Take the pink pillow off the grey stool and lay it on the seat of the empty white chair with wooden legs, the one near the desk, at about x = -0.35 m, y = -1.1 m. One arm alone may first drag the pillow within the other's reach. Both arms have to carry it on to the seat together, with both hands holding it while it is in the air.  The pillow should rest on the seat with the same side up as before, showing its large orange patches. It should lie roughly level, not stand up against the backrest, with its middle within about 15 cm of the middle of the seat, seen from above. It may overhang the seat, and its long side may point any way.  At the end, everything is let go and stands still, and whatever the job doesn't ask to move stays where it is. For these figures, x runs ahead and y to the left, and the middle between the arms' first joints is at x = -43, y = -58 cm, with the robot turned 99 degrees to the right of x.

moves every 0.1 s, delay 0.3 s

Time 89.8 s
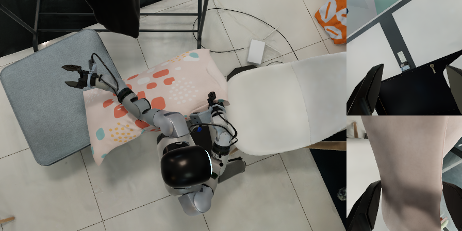C581 R545789313502579561463444574073e544776246 L389779336402497518487583446077e468776300

R505502498497502500490 L489480490492502504500
R505501498497502500490 L491479492495501505500
R505501499 L493479494498500505500
R505501499 L494479495502499504500
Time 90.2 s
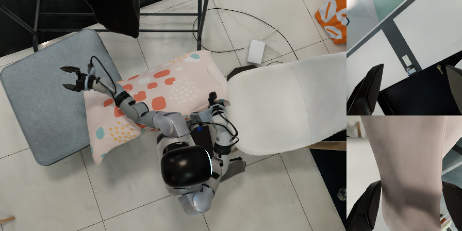C581 R545789313503580559464446576072e545775246 L387780334402499521486576437077e466776297

R505501499 L494479494502499504500
R504500499 L493478493503498504500
R504500499 L493478493503498505500
R503500499e505498498 L495484494503498503500
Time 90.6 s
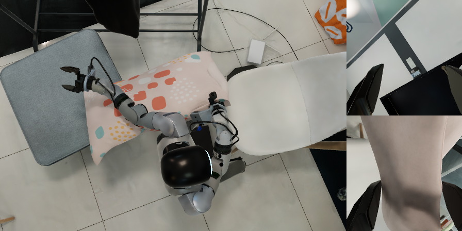C581 R546789313503581558465447577072e546774246 L387780335403500523485574434077e465776295

R502500499 L497490496502499502500
L498493498
R498500501 L499497499
R498500501
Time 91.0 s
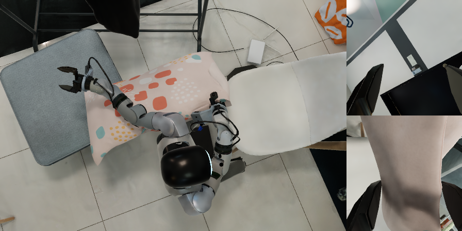C581 R547789312505582557466448578072e546774246 L386775333402496522483575436077e464775295

R498500501
hold
hold
hold
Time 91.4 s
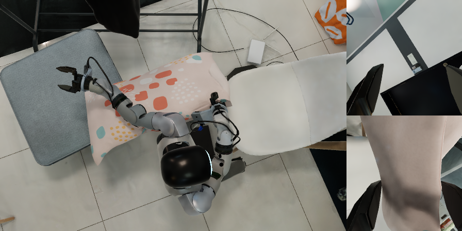C581 R547789312505582557466448578072e547774246 L386775333402496521483575436077e464774295

L496503498492501500500
L491506497484502500500
L488509492478502501500
L487511488477501500500
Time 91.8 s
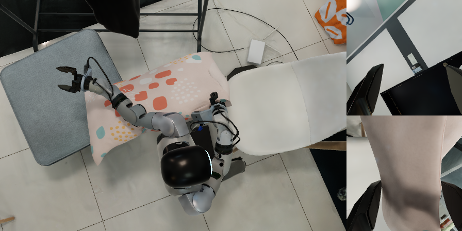C581 R547789312505582557465448578072e547774246 L385774333402496521483574435077e464774294

L487507483477500501500
L486504478477499501500
L486501472476497501500
L486497469477496502500e490484480
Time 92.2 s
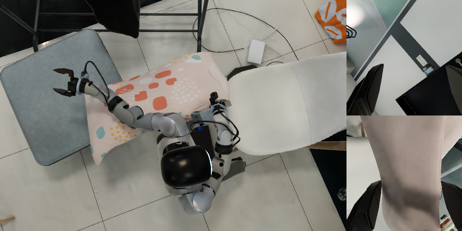C581 R547789312505582557465447578072e547774246 L381775329403499524480555419077e461770291

L488493467477495503500e491483477
L490493466479495503500
L493495463479495503500
L494494462479495503500
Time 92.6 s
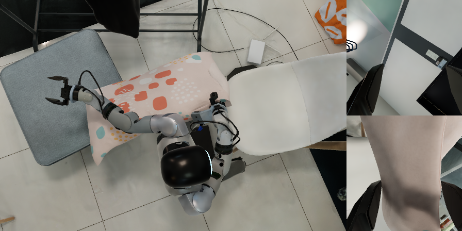C581 R547789312505582557465447578072e547774246 L375771319402500519482530406077e458766285

L497495463478495504500
L500498463478496504500
L504502463478496503500e502485471
L506504463478497502500e503482471
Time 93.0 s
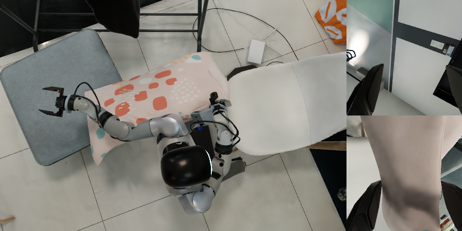C581 R547789312505582557465447578072e547774246 L373768306401500514486505401077e457761276

L510510466479499500500
L512515463479499499500
L515513465478500500500
L517512467477501500500
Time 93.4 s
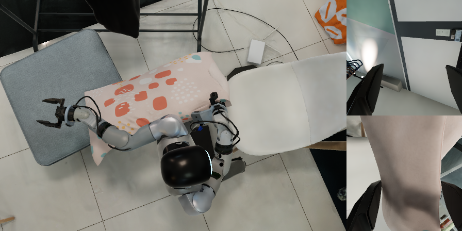C581 R547789312505582557465447578072e547774246 L375769294401500512488478403077e458756266

L520512467477501499500e512480476
L521511466478502498500e513477478
L523514465480502496500
L525517462481501494500
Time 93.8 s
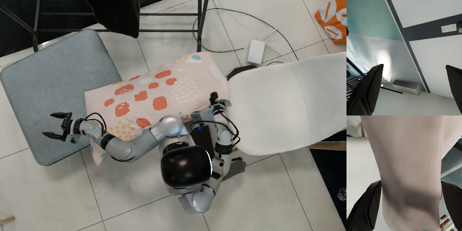C581 R547789312505582557465447578072e547774246 L381772283401503514486453413077e462752256

L520512471485501496500
L520512471487500495500
L521512468488499494500
L524510465487499494500
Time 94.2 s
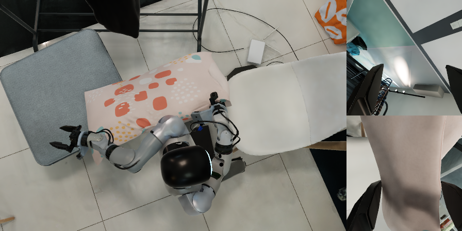C581 R547789312505582557465447578072e547774246 L389775272402511516481435426077e467743250

L525513464487498493500
L526514464487497492500
L526514462488496492500
L526516463488496492500
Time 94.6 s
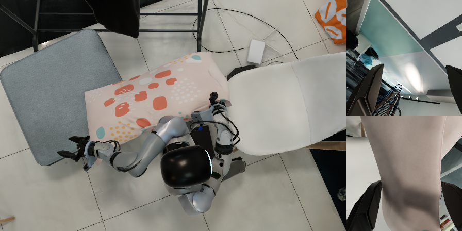C581 R547789312505582557465447578072e547774246 L397778263403520514476427436077e470736248

L526518463488496491500
L525517464487495491500
L524521466486496491500
L523527469486497490500
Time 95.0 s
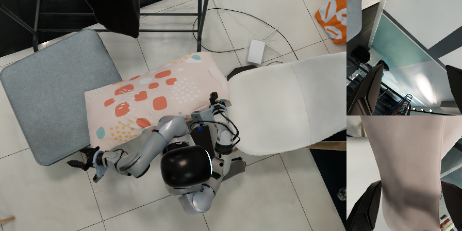C581 R547789312505582557465447578072e547774246 L407783252405531508470423445077e471731249

L519525474488498491500
L515528478487500491500
L513533484486503491500
L510531487487504491500
